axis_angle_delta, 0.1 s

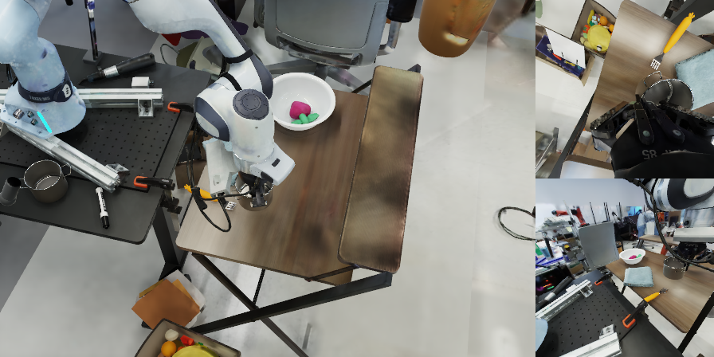R 593 -136 116, 2 1 -100, -40 92 0, 4. Camera 791 -800 1220, -14 55 -83, 96 26 1

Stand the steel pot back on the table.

position: 1.9 -3.3 -0.8; rotation: -0.04 0.22 -0.97 6.6; gripper: 0.0
